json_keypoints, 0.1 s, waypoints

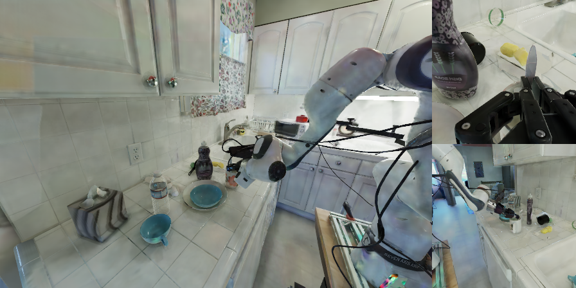R 594 -135 114, 68 -62 -40, -68 -74 0, 11. Camera 368 539 489, 41 -85 -33, -90 -44 2
{"arm": {"points": [512.6, -60.9, 161.3, 604.1, -124.0, 113.6, 583.5, -146.5, 113.6]}}

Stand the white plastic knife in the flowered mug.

{"arm": {"points": [511.7, -60.6, 161.7, 600.8, -126.3, 114.2, 585.7, -142.9, 114.0]}}
